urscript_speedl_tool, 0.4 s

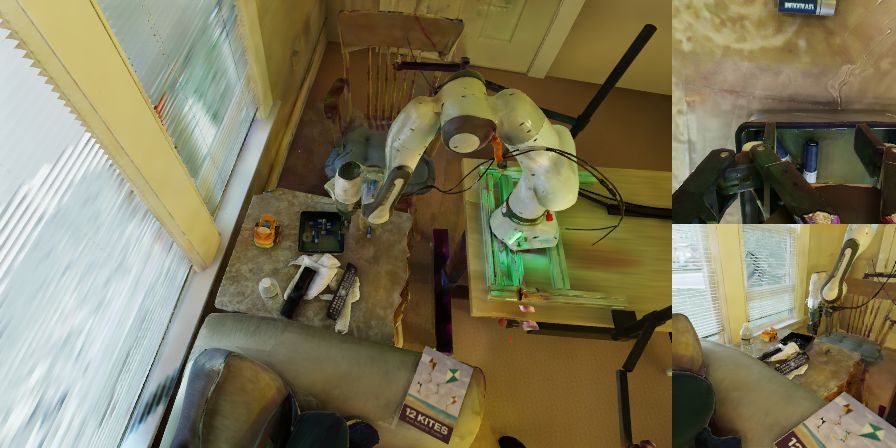R 33 1408 741, -2 100 1, -6 1 -100, 61. Camera 1494, 0 89 46, 100 0 0

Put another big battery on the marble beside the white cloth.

speedl(in_tool([-0.046, 0.005, 0.007, 0.00, 0.00, -0.02]), a=5)
rq_move(79)
